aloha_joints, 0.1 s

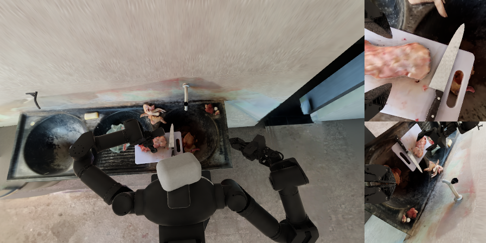R joints 62 -45 -99 -152 -85 61 38, 269 -295 303, 56 54 -62, 65 -76 -7, 0. L joints 86 127 72 -123 81 66 2, 345 167 25, 5 -17 -98, -95 -31 0, 92. Camera 59 -20 1285, 33 -2 -95, -7 -100 -1
[1.497, 2.220, 1.263, -2.138, 1.421, 1.150, 0.030, 1.00, 1.084, -0.785, -1.730, -2.658, -1.490, 1.070, 0.668, 0.00]

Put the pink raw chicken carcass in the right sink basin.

[1.507, 2.231, 1.257, -2.122, 1.410, 1.143, 0.021, 0.84, 1.084, -0.785, -1.730, -2.658, -1.490, 1.070, 0.668, 0.00]
